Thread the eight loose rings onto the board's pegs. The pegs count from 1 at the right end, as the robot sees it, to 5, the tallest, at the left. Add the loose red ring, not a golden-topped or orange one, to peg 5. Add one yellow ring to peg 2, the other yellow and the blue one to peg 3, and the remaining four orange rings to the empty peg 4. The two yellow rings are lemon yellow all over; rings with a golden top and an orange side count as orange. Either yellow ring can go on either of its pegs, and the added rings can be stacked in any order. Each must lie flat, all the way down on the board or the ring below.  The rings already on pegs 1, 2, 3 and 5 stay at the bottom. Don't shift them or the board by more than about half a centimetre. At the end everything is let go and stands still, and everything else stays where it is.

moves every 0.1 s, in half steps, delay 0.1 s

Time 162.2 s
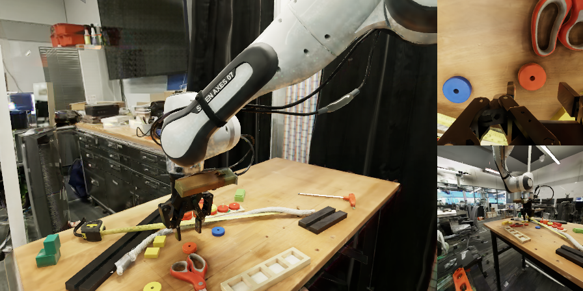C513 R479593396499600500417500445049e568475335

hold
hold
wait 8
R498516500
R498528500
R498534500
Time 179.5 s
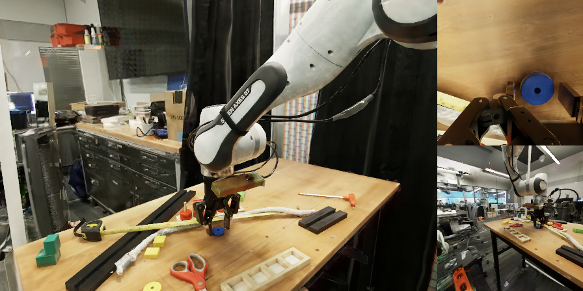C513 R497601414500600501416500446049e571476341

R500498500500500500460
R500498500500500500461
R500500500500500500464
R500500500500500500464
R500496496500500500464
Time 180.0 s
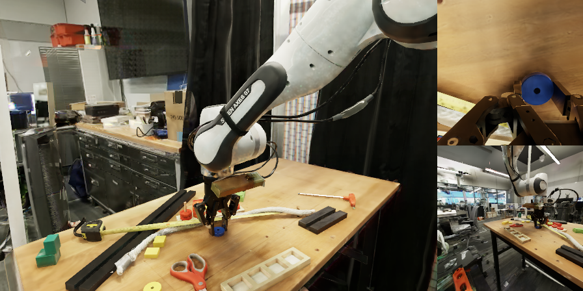C513 R497601414499600501416500446035e571476341

R500494494
R500490492
R501486490
R501468490
R503452490
R504424490
R507402488
R506400502498486496490
R501406516498472496490
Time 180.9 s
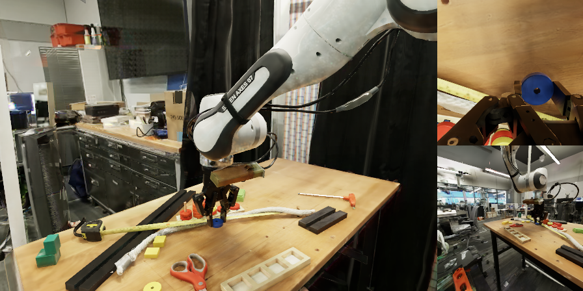C513 R496593414498600501416499446035e574474338

R498432530498458496490
R498456540498450496490
R500476548498446496490
R497486552498444496490
R491494554498444496490
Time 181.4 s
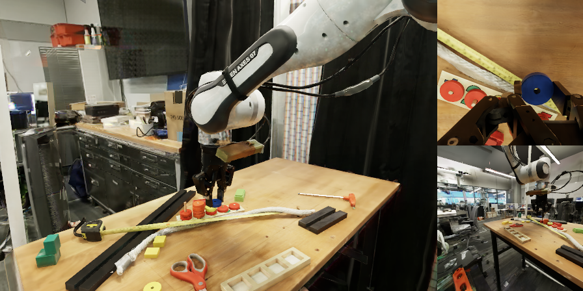C513 R496581418498600502431500428035e576472337

R489496556498442496490
R487500557498442496490
R487500559498444496490
R487502557498446496490
R489504558498448494490
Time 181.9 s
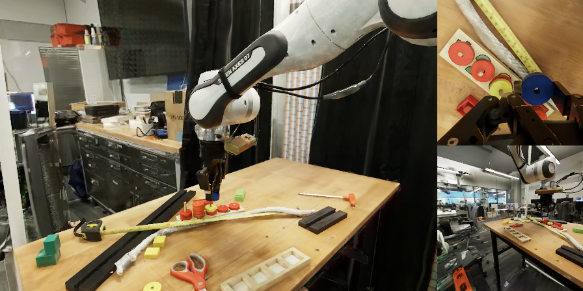C513 R494580427497600501458500409035e574476343

R489508556498452494490
R491510554498456496490
R491516552498462496490
R493520550498468496490
R496518542500474496490
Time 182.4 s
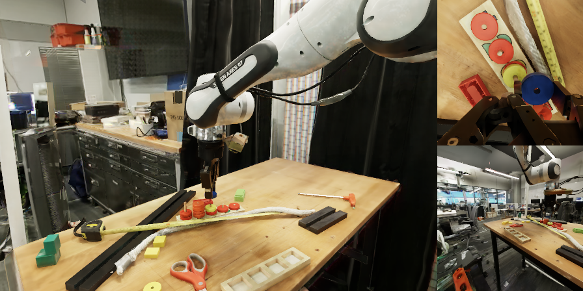C513 R492582434497600500482500402035e571480348

R496520532500482496490
R499518522500488496490
R499518516500490496490
R499516516500492496490
R501512516500492496490
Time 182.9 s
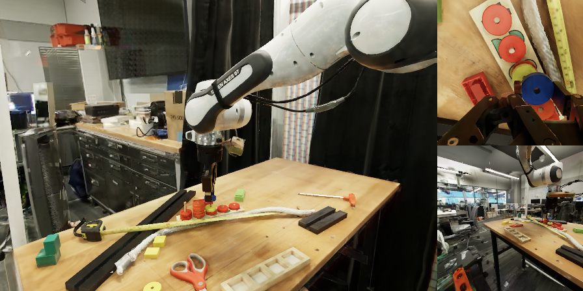C513 R491586437498600500489499401035e570484351

R501512518500494498490
R501514518502494498490
R501512516502494498490
R499508516502494498490
R499504516502494498490
